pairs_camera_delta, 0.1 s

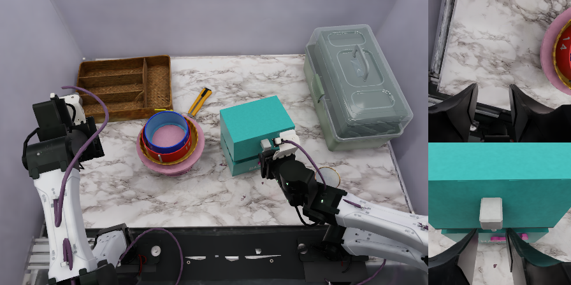R 153 31 886, -29 -69 67, 95 -27 14, 34. L -330 17 797, -18 -17 97, 96 -25 13, 39. Camera 956, -1 -48 -88

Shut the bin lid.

R: position x=-4 y=-21 z=-18 rotation rx=-1.5 ry=+0.4 rz=-0.2 | L: position x=+0 y=+0 z=+0 rotation rx=+0.1 ry=+0.0 rz=-0.1 grip=+1
